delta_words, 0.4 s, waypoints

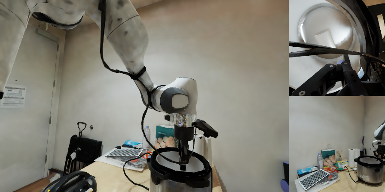R 164 236 491, 3 99 15, -17 15 -97, 25. Camera 484, 0 -7 100, 100 -4 0

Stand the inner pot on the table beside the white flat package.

R left 3 down 3 near 13 tipaway 0 open 1
